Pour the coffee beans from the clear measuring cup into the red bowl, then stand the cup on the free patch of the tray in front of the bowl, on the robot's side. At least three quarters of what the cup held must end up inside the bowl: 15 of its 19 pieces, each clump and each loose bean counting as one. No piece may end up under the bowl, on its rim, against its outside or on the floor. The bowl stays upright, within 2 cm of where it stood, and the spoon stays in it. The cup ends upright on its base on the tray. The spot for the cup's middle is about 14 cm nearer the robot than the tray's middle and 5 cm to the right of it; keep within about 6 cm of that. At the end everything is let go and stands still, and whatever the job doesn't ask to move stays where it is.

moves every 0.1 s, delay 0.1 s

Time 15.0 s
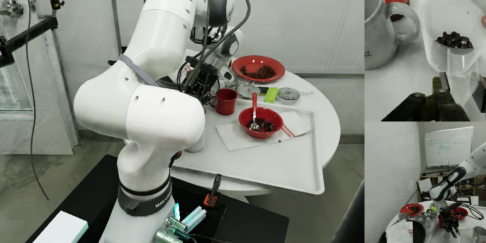C539 R506690502447572455435500576025e504569446

R500500502
R500494502
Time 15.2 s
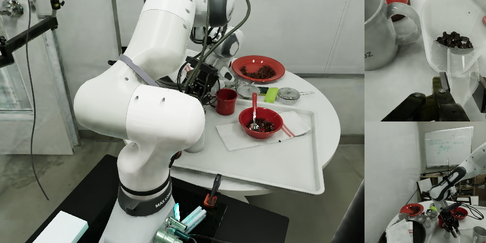C539 R506690502447572455435500576025e504569445

R500488502
R501473502
R501458500
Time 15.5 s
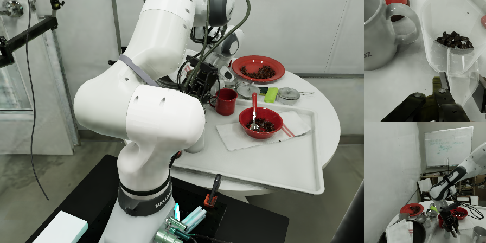C539 R506689503447572456435499576025e504568445

R504447498
R506441496
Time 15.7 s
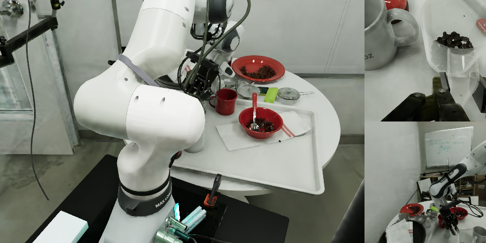C539 R506684504447573456435498576025e504565444

R507450494
R507463493497500500490
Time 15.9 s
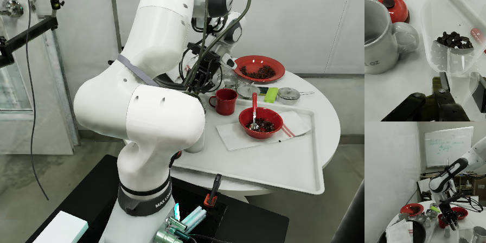C539 R507675505447573457435497576025e504561442

R505480492496500500490
R503492492496500499490
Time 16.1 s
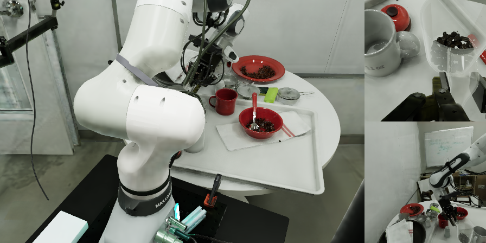C539 R508669505447573457435497576025e503558441

R502498492496500499490
R502499493496500499490
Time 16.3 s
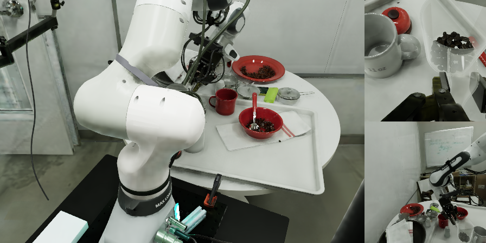C539 R508668504447573457435497576025e503557440

R502499494496500499490
R503498496496500499490
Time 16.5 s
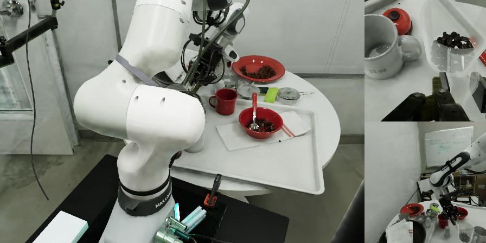C539 R508669504446573457435497576025e503557440

R503498496497500499490
R503498498
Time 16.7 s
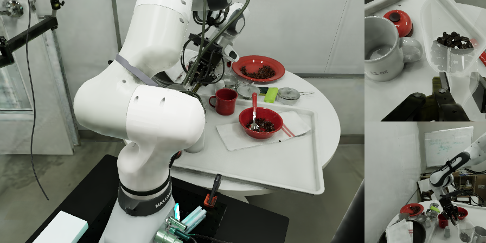C539 R508668503446572456435498576025e503557440

R503499500
R502499501
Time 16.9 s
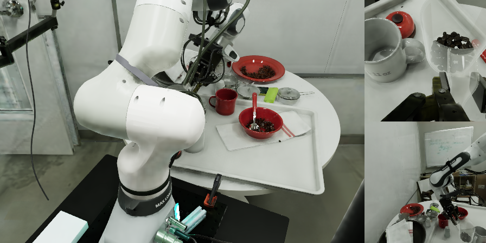C539 R508668502447572455435500576025e503557440

R501499502
R500499503
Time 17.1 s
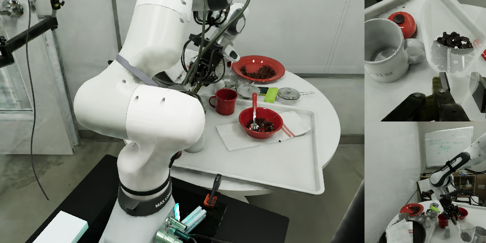C539 R509668502447572455435500576025e503557440

R500500502
hold
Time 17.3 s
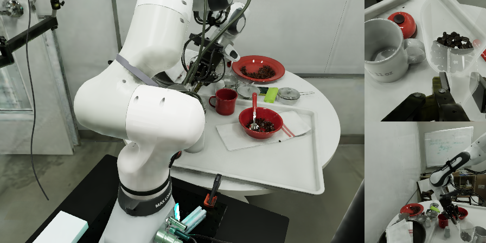C539 R509668502447572455435500576025e504557440

hold
hold
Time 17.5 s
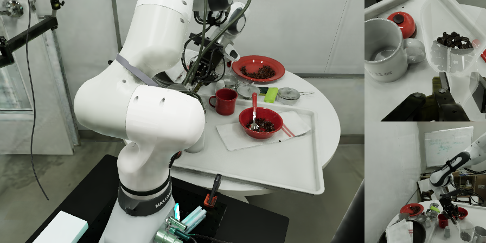C539 R509668503447572455435500576025e504557440

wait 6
R504498500500501499490
R508494500501501498490
R521486499502503494490
R532479497503505491490
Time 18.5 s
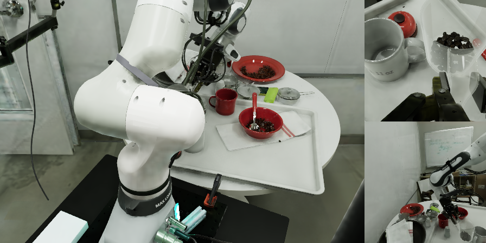C539 R510668503447572455435500576025e504557440

R548473494506508487490
R559469491508510483490
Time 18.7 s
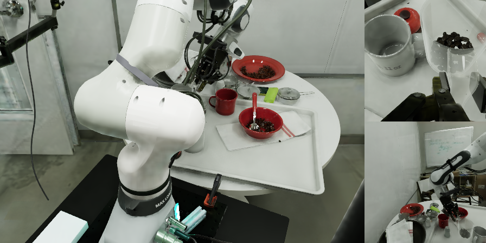C539 R515666502450574456437503577025e505555439

R566471486509512481490
R568474481509512481490
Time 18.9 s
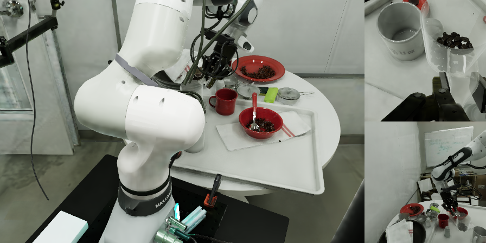C539 R525662503454580461441505580025e505552436

R567478478509512480490
R566482478509512480490
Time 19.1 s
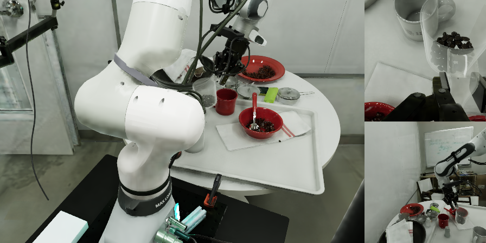C539 R537658501460586467446508584025e506548433

R564486478510512479490
R563487479510512479490
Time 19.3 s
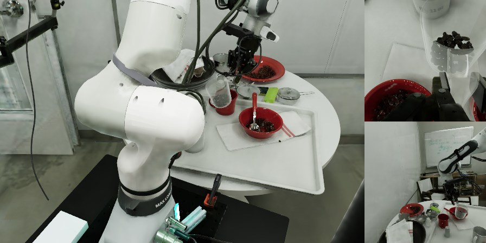C539 R548656499468591473452510587025e506544429

R562489479510513479490
R560490480510513478490
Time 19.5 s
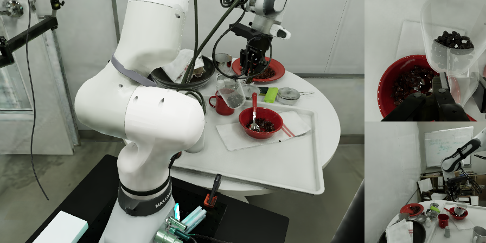C539 R559654496476595478459511591025e506541427

R558491481511514477490
R555493482511514476490
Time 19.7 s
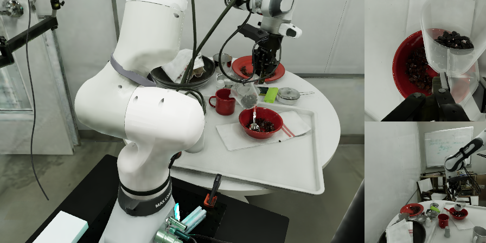C539 R570653494486598484467511594025e506539424

R548494483512515474490
R541495485512515473490
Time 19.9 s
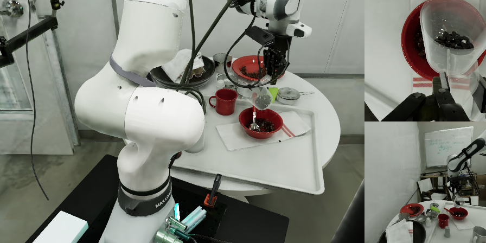C539 R581653493498599489475510596025e506537422

R528497489511513472490
R517498491511511472490
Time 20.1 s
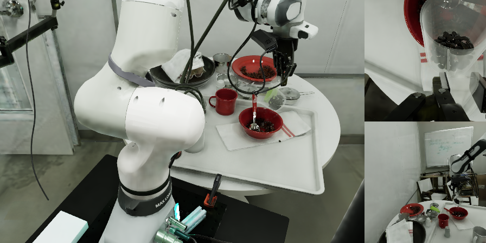C539 R589653491511599494484508598025e504536421

R507500494509507471490
R501502494508503471490
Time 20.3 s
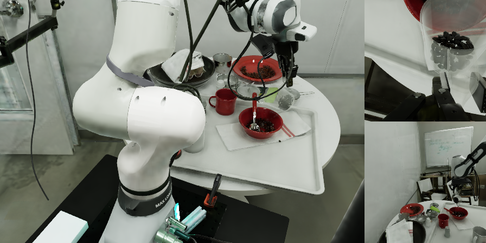C539 R594653491526596497491506599025e501535422

R495504494506501472490
R493507494505500473490
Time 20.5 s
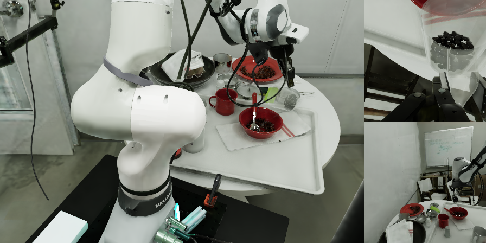C539 R594654491541591498493505600025e496535423

R492509495505499474490
R492509496504499474490
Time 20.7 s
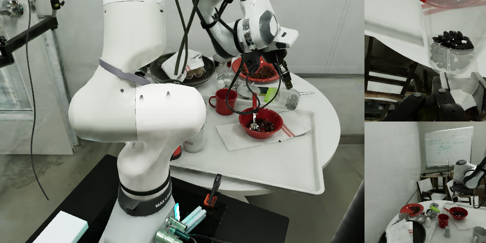C539 R593655490552585500494504600025e490536427

R492507497504498475490
R493505498503498476490
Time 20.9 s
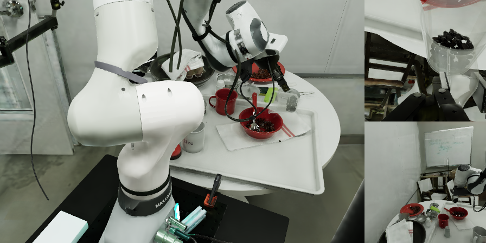C539 R591657490561579501495503600025e481541432

R494502498503498478490
R496499498503498479490
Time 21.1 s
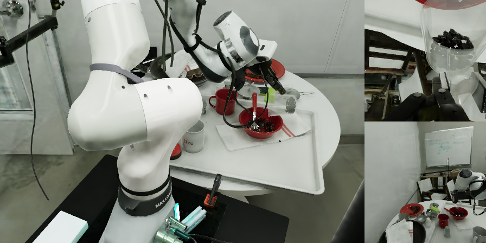C539 R589660490569572501495503600025e471548438

R495495498504499480490
R494492497504499480490
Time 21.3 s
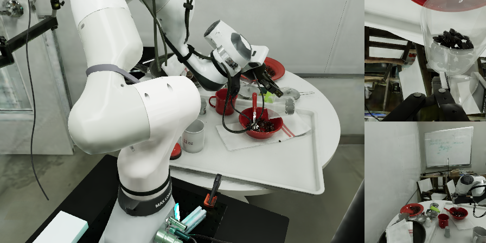C539 R587662489575566501495504600025e463556441

R492490498504499480490
R491488498504498480490
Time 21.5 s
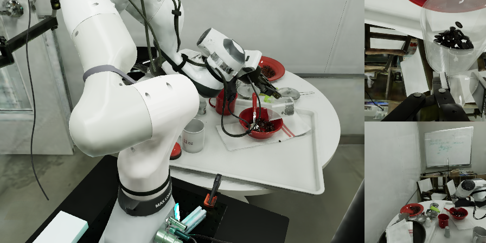C539 R585663489580560501496504600025e455564443

R490486499504498480490
R490484499504497479490
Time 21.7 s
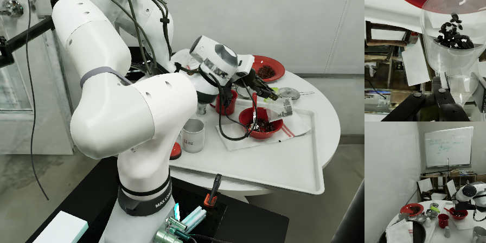C539 R583665489584554501496504600025e447572443

R492483499504497481490
R493482499504497483490
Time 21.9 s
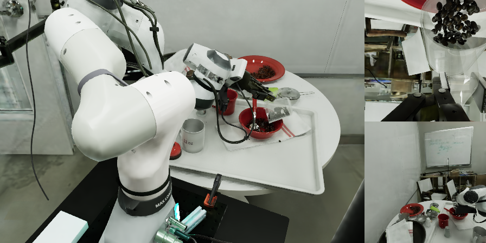C539 R581665489588547502496504600025e441580443

R497480499504498486490
R498480499503499489490
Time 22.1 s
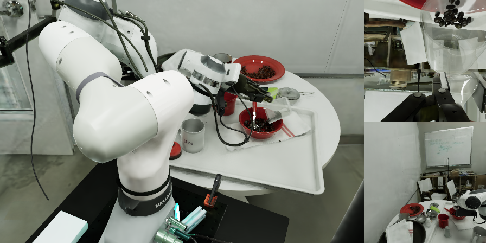C539 R580666489591541503495503600025e436588441

R500479499503499492490
R500480499503500495490
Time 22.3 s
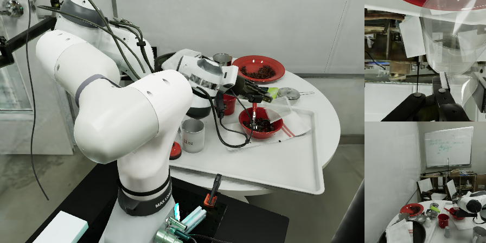C539 R579666488593537504495503600025e433593440

R500480499503500496490
R500481499503500497490
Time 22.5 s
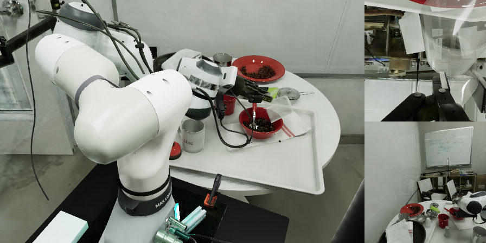C539 R580665488593536504494503600025e432595439

R499482500503500498490
R498483500503500498490
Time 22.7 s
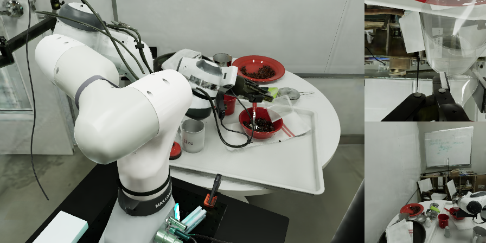C539 R580665488594535504495503600025e432595439

R498486499
R498491498
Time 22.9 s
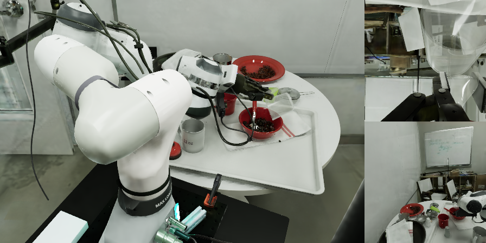C539 R580662489594534504495501600025e432595439

R499496497
hold
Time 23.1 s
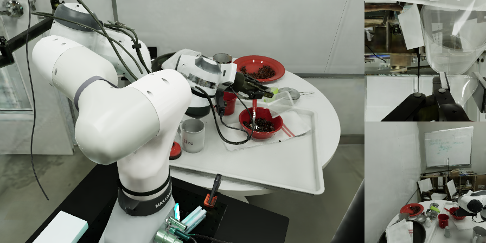C539 R579661489594533505495500600025e431595438

hold
hold
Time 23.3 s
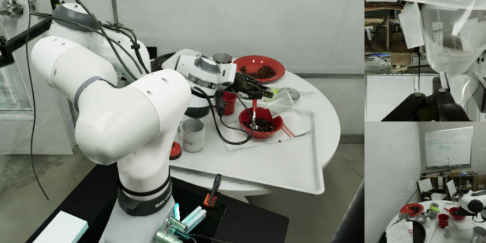C539 R579661488594533504495500600025e430595438

R501501502
R501501502
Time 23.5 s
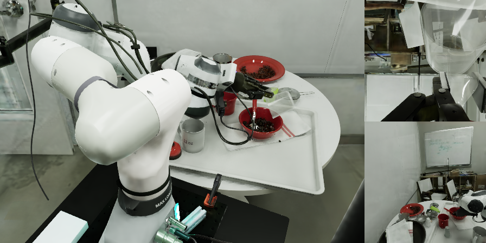C539 R579660488594533504495501600025e430595438

R500501502
R500501502
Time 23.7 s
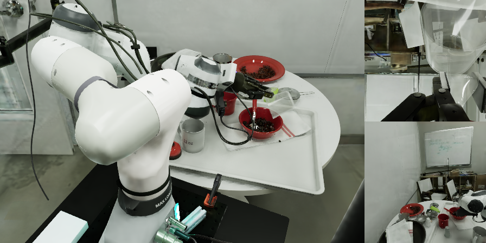C539 R579660488594533505495501600025e430595438

R500501502
R500501502
R501501502
R501501502
hold
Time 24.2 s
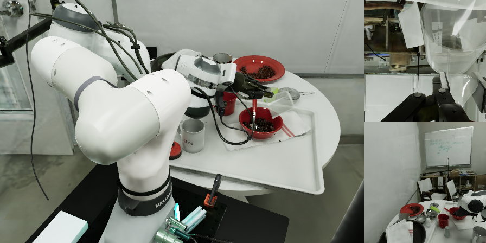C539 R579661488594533505495501600025e430595438

hold
hold
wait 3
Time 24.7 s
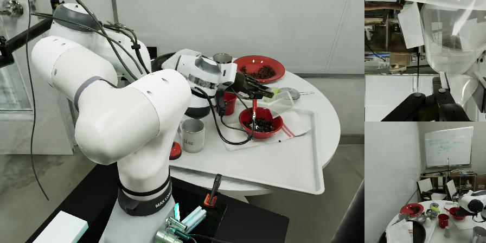C539 R580661488594533505495501600025e430595438

hold
hold
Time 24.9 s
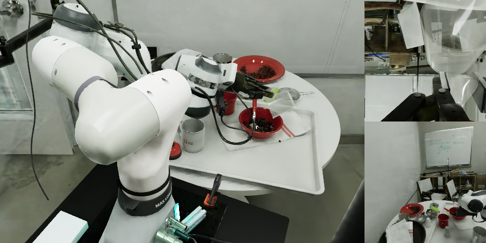C539 R580661488594533505494501600025e431595438

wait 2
R499499498500500502490
R499497497500500504490
R498493495500501508490
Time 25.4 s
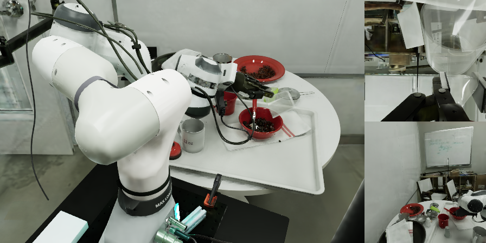C539 R580661489594533505494501600025e431595438

R498490492500501512490
R496487488501502517490
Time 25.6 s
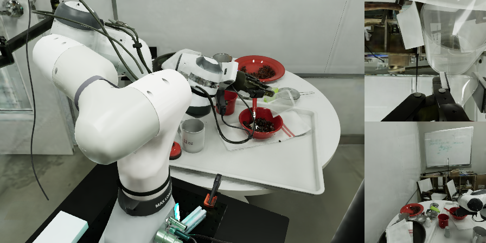C539 R580659489594535505494501600025e432592439

R493485484501502522490
R490486481501503526490
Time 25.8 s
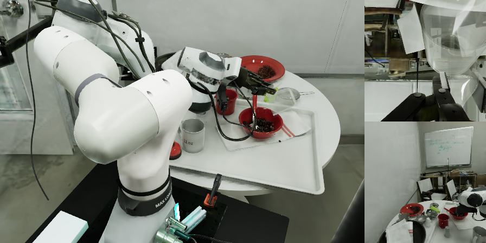C539 R581657488592539505495500600025e434585439

R487488480501502529490
R485491479501502531490
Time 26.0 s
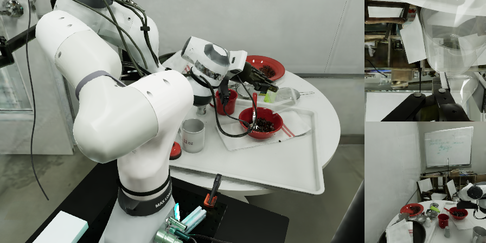C539 R582653487588547504496499600025e439574439

R482494478502502531490
R480496477501502532490
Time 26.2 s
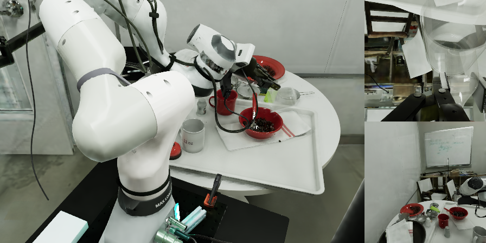C539 R582651484582556504497498600025e446560437

R478498478501502532490
R476499478501501533490
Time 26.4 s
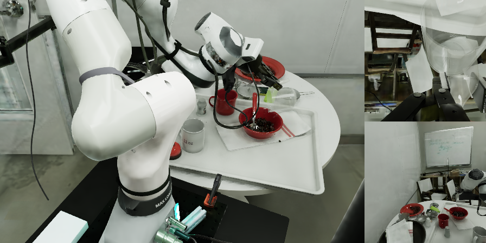C539 R582649481575566502499497600025e454547432

R476499478502501534490
R475501477503501536490
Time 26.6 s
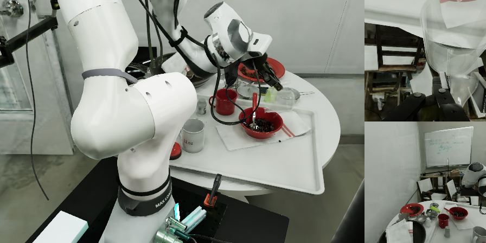C539 R582648478566575501502497600025e464537425

R474502477503500537490
R474502481504500536490
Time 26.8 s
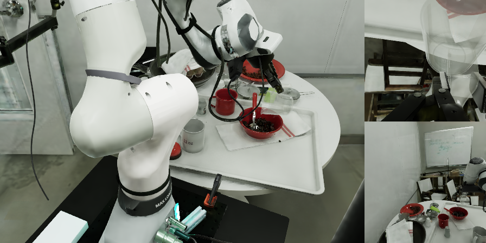C539 R581648473554584500504497600025e474528417

R476499485505500534490
R477500488505500531490
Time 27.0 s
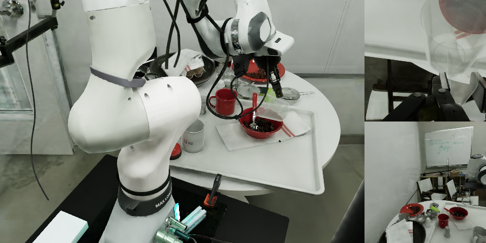C539 R580649469539592501506497600025e484523408

R478502488503500528490
R479508486502500528490
